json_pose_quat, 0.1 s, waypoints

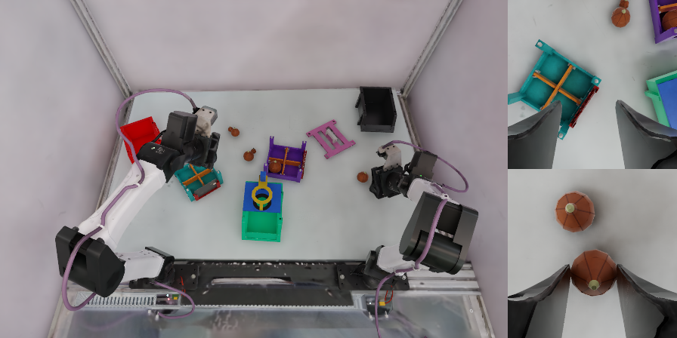R 291 -372 42, 61 24 -75, 35 -94 -1, 44. L 314 178 209, 66 -26 -70, -37 -93 0, 51. Camera -174 13 968, 50 3 -87, 1 -100 -3
{"right": {"position": [0.291, -0.372, 0.042], "rotation": [0.068, -0.922, -0.163, -0.344], "gripper": 0.044}, "left": {"position": [0.314, 0.178, 0.209], "rotation": [0.073, 0.906, -0.176, 0.378], "gripper": 0.051}}

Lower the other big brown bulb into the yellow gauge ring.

{"right": {"position": [0.271, -0.332, 0.085], "rotation": [0.064, -0.918, -0.168, -0.352], "gripper": 0.000}, "left": {"rotation": [0.073, 0.906, -0.177, 0.378]}}
